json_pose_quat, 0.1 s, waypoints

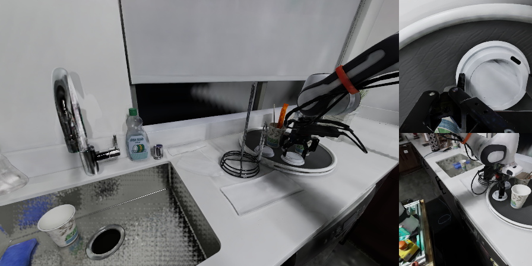R 612 -110 41, -2 1 -100, 55 83 0, 74. Camera 230 516 406, 84 -36 -42, -37 -93 5
{"arm": {"position": [0.612, -0.110, 0.041], "rotation": [0.009, -0.289, -0.957, -0.001], "gripper": 0.074}}

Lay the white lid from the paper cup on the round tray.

{"arm": {"position": [0.609, -0.109, 0.038], "rotation": [0.002, -0.300, -0.954, 0.000], "gripper": 0.064}}
